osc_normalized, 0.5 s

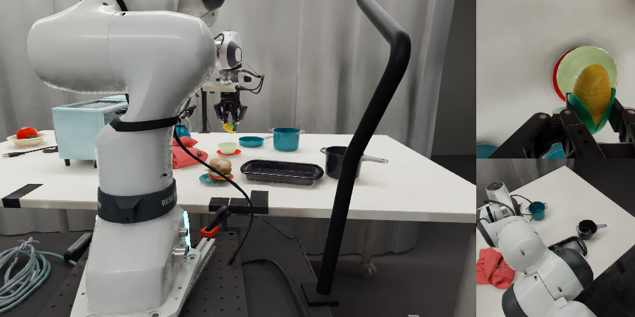R 736 -190 109, 1 0 -100, 55 83 0, 35. Camera -485 -121 338, 96 -8 -28, -8 -100 0

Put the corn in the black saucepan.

[-0.256, -0.301, 0.082, 0.002, 0.006, -0.317, 1.00]
